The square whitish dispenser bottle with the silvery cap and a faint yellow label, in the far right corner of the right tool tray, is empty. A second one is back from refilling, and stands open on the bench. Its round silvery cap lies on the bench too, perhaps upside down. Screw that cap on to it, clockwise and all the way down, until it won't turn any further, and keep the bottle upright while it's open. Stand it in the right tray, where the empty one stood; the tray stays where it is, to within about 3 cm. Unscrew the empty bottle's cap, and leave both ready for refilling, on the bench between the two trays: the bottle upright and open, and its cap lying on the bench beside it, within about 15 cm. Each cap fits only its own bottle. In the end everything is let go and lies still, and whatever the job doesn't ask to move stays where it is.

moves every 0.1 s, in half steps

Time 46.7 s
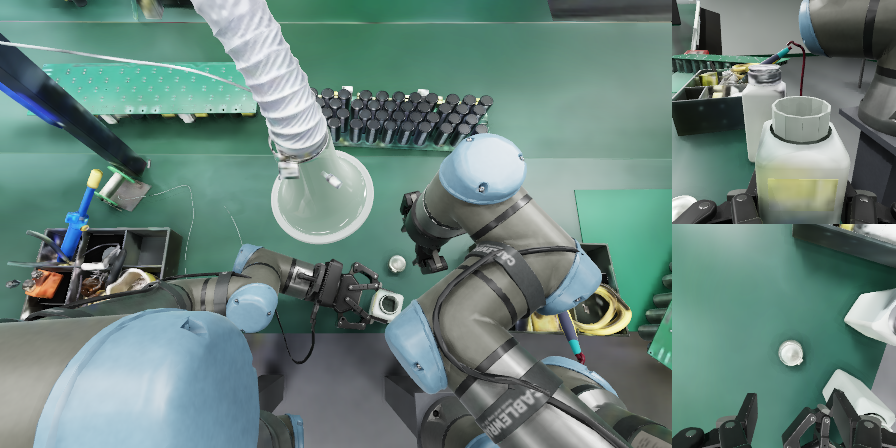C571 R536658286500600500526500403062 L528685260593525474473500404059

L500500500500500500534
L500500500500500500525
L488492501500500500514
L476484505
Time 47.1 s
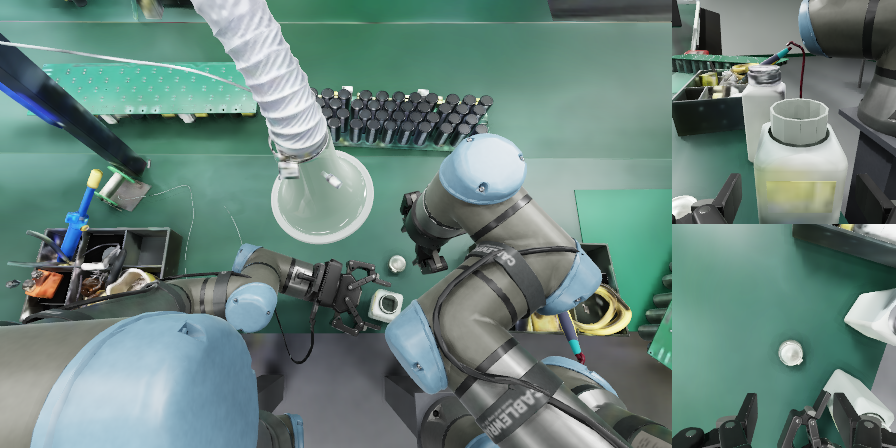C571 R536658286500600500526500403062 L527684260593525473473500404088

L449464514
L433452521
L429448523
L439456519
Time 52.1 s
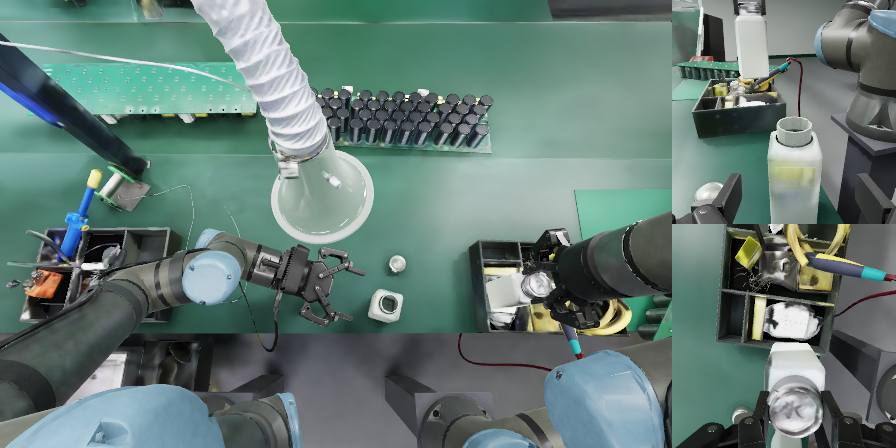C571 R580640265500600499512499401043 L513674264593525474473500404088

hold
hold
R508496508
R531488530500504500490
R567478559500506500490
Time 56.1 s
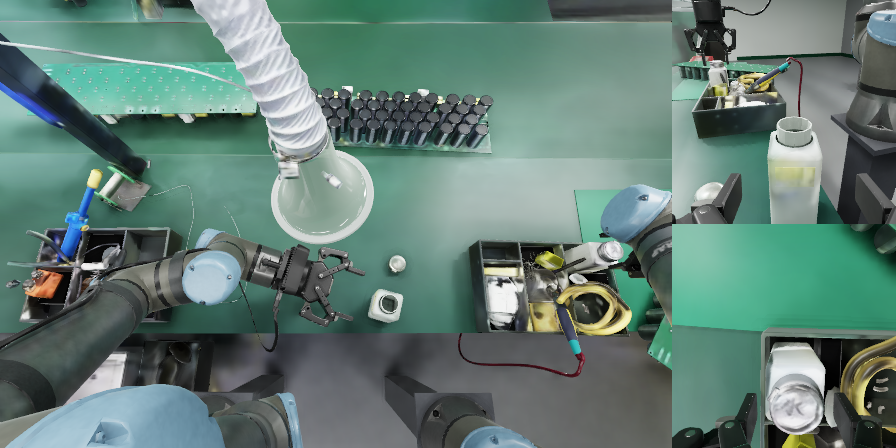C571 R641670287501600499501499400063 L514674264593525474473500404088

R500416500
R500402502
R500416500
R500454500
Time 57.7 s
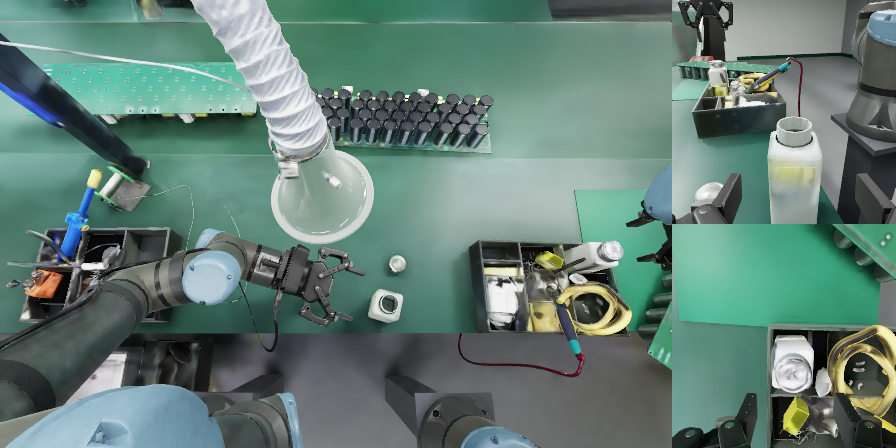C571 R641653287501600499500499400063 L514674264593525474473500404088

done
